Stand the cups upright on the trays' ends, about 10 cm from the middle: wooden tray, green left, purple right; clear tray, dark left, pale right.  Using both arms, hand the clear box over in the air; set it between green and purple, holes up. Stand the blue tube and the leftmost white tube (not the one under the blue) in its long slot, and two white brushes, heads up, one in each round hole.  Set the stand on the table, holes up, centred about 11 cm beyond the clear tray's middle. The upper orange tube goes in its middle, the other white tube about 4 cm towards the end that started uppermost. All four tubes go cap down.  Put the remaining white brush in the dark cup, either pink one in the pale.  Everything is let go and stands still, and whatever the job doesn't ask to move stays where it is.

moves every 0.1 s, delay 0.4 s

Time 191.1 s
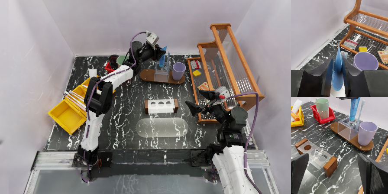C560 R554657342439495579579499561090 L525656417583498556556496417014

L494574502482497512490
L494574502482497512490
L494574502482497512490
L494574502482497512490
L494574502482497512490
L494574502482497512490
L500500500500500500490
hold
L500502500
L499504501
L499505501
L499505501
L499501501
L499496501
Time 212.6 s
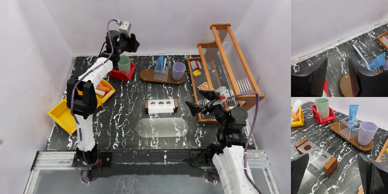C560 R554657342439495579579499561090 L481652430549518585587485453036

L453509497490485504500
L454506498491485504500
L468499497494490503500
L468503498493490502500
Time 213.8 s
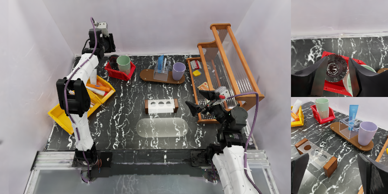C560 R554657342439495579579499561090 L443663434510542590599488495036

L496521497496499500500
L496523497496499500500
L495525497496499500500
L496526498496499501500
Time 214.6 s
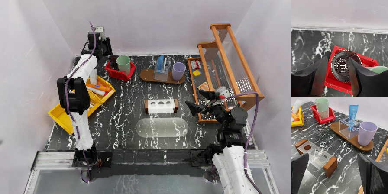C560 R554657342439495579579499561090 L437671434503547588599489502036

L499515498
L499514497
L499514497
L499514497
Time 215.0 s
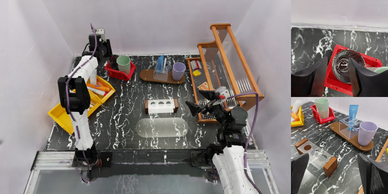C560 R554657342439495579579499561090 L437673434503548588599489503036

L499514497
L500514497
L500514497
L500514497
L500514497
L500514497
L500513497
L500509498
L500504499
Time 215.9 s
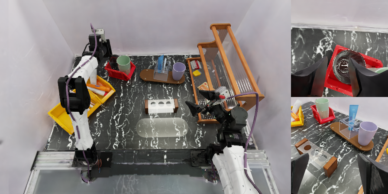C560 R554657342439495579579499561090 L437674435502548588599489503036

hold
hold
hold
L498509500
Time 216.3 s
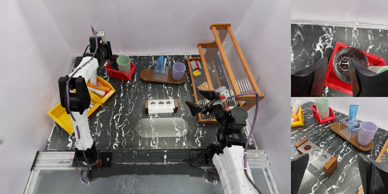C560 R554657342439495579579499561090 L436677434502550587599489503036

L497518500
L496525502
L497527505
L499521507
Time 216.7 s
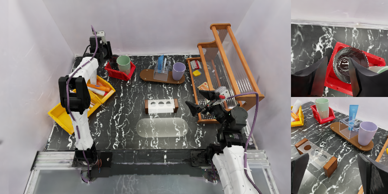C560 R554657342439495579579499561090 L436677434502549587599489503036

L501516507
L501506505
L501499504
L501497502
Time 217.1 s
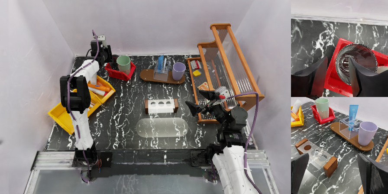C560 R554657342439495579579499561090 L435686434502551586599490504036

L501498502
hold
hold
L501499500500501501464
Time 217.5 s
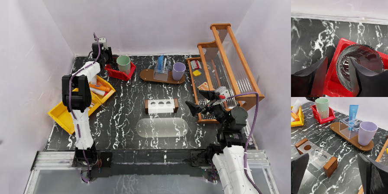C560 R554657342439495579579499561090 L435688435502550587599489504036

L501499500500501501464
L501499500500501501477
L501500500500500501491
L501500500500501501491
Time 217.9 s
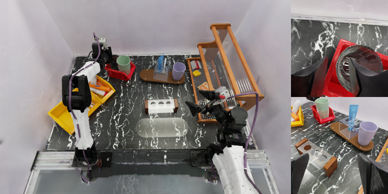C560 R554657342439495579579499561090 L435688435502549587599489504017

L501500500500501501491
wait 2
L501490498
L501481497
L500468497
L500456496
L500443497
L500434498
L499429498503500500491
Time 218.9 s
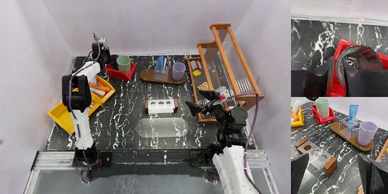C560 R554657342439495579579499561090 L435688435502550586599490504010

L499428496503500500491
L498429494
L497434493
L492440487
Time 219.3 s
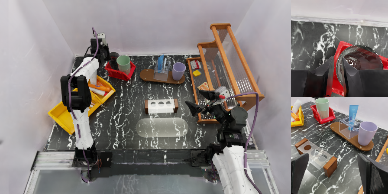C560 R554657342439495579579499561090 L435679436501552585599490505010

L487447483
L480464472
L476473462497502500491
L475475455499503500491
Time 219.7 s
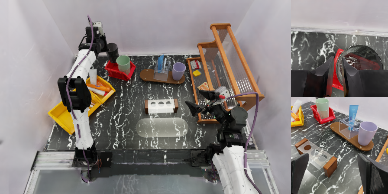C560 R554657342439495579579499561090 L434660436501548588599490505010

L487469448502503500491
L500462448506504500491
L511462452508505499491
L518465456510505499491
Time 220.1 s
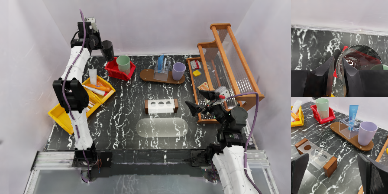C560 R554657342439495579579499561090 L425659427498556583599491508010

L521472459509504499491
L524478458508504499491
L521477470508503499491
L520477470509502499491
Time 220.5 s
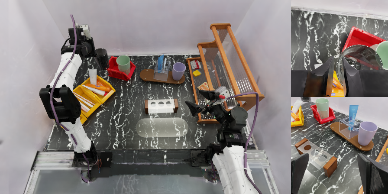C560 R554657342439495579579499561090 L423656413498556583599491508010

L520478469509501499491
L522484462507501499491
L520481469507500498491
L519480470508500498491
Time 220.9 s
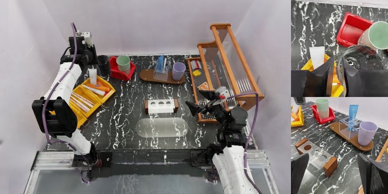C560 R554657342439495579579499561090 L429657401502556583600491504010

L519483469507499497491
L521490462506499497491
L519488469506499497491
L518487469506498497491
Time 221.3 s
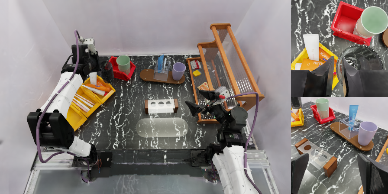C560 R554657342439495579579499561090 L434657390503555584600492502010

L517488469506498497491
L520493463504498497491
L516492469504498497491
L515492468504497497491
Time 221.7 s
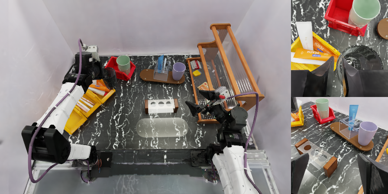C560 R554657342439495579579499561090 L440658379504554584600492501010

L515497465502497498491
L517503458501497498491
L513500465501497498491
L511500465501496498491
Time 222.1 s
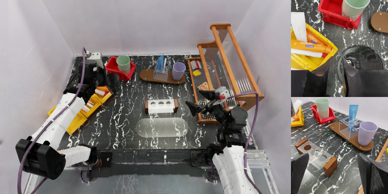C560 R554657342439495579579499561090 L446658370505551586600491500010

L511502465500495498491
L514505461500496498491
L515507457499496498491
L512507458500495499491
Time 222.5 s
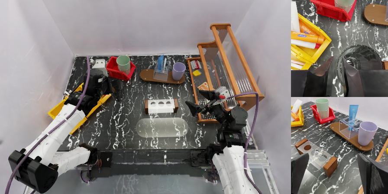C560 R554657342439495579579499561090 L453659358506550586600491498010

L507505467500494499491
L506507467500493499491
L506507467500492499491
L503506474500492500491
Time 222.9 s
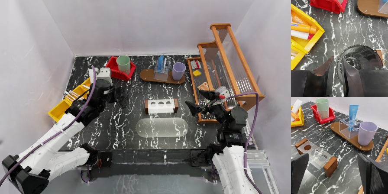C560 R554657342439495579579499561090 L460661347509550586599490495010

L506507472500493500491
L506508473500492500491
L503506478501492501491
L511507479501493500491
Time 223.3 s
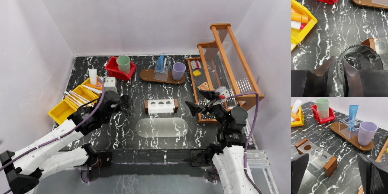C560 R554657342439495579579499561090 L467664337512551585599489493010

L513505483502491499491
L516503484503492499491
L524502491504494497491
L526503501505493497491
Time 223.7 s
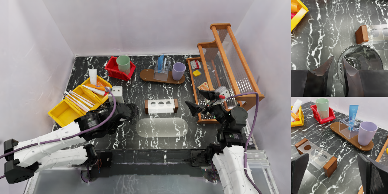C560 R554657342439495579579499561090 L472668329510553584599490494010

L526501507505493497491
L523505507505494496491
L516505506506495494491
L509504505506496494491
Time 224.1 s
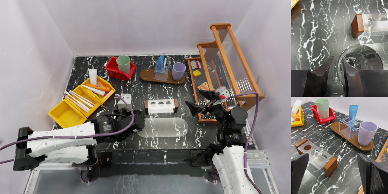C560 R554657342439495579579499561090 L481675325506555583600494497010

L503503504506497496491
L499506503505497498491
L498505503505497499491
L498505503505497499491
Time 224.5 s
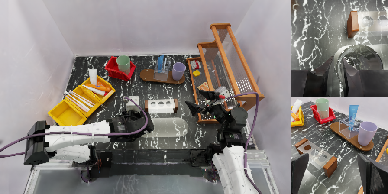C560 R554657342439495579579499561090 L486679325506554584600491499010

L498504503505497500491
L497503502505498499491
L497502502505498500491
L497502502504498500491
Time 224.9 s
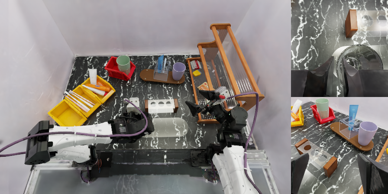C560 R554657342439495579579499561090 L487683326506554584599490499010

L497499502504498500491
L497497502504498500491
L496497502504498501491
L496496502504498501491
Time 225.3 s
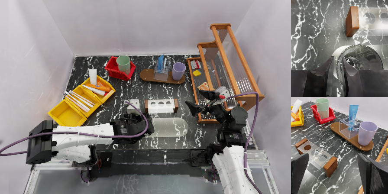C560 R554657342439495579579499561090 L487686326507554584599489499010

L495496502504498501491
L495496502504498501491
L494496502504498502491
L495495502504498502491
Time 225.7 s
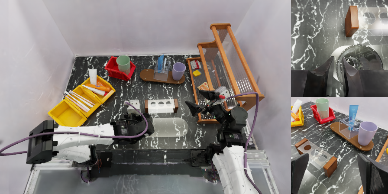C560 R554657342439495579579499561090 L488687326507553584599488499010

L495494502504498502491
L494495502504498502491
L494494502504498502491
L494494502504498502491
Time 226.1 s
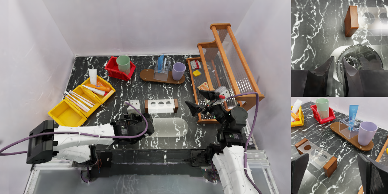C560 R554657342439495579579499561090 L488687326507553585599488499010

L494494502504498502491
L494494502504498502491
L494494502504498502491
L495495501503498502491
L496496500502498501491
L496497500
L497498500
L498498500
L498498500
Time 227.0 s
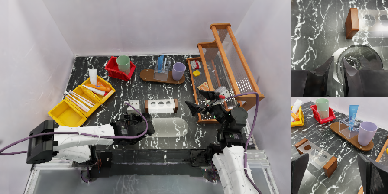C560 R554657342439495579579499561090 L487686326506551586599489500010

L498498500
L498498500
L498498500
L498498500
L499498500
L500497500
L501497500
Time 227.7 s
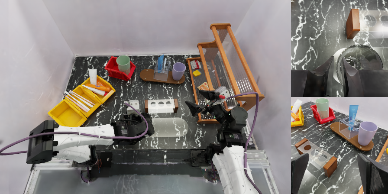C560 R554657342439495579579499561090 L486686326505551586599489500010

L501497500
L501497500
L502497500
R496496509498504500460 L502497500501500499530
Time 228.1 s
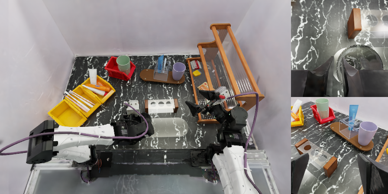C560 R554657342439495579579499561090 L486687326504551586600490501010

R492493517496508500460 L502497500501500499530
R489497525495512500460 L502482500501500499526
R492501530495517499474 L502468500
R501504527496518498478 L502466499
